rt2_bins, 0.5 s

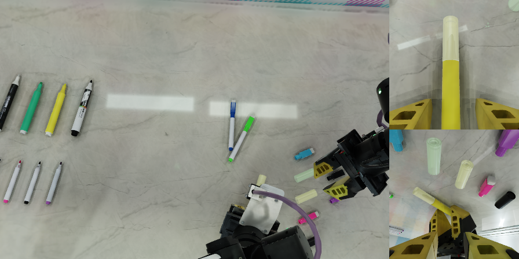R 307 -225 96, -22 50 -84, -81 -57 -13, 22. L 252 -106 13, 57 -18 -80, -31 -95 -1, 37. Camera 149 3 755, 35 1 -94, 4 -100 0

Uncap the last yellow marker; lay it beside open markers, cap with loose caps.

0 128 128 128 128 128 128 199 128 127 128 127 127 127 255
